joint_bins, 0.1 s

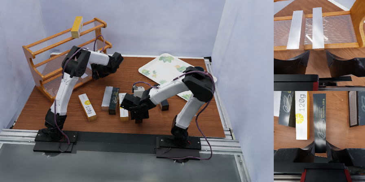R joints 79 74 33 -27 43 59, 137 -92 54, 71 13 -69, 19 -98 2, 37. L joints -31 130 94 -37 -60 -66, 466 181 50, 56 67 -49, 73 -68 -8, 62. Camera -719 -123 1005, 74 3 -67, 5 -100 1

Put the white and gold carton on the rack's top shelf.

106 120 133 133 116 106 0 120 116 114 128 130 122 184
